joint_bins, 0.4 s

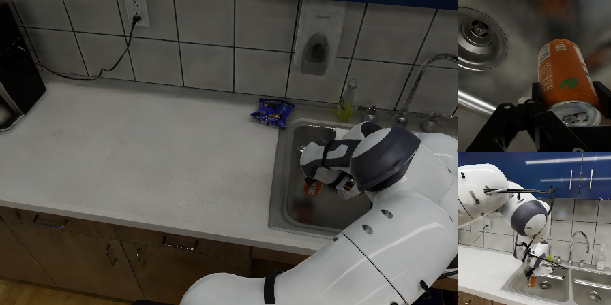R joints -49 63 33 -99 -25 163 -56, 674 -146 168, 29 25 -92, -69 72 -2, 57. Camera -115 8 1115, 67 11 -74, 16 -99 0

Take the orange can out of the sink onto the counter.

106 93 153 102 136 114 133 52
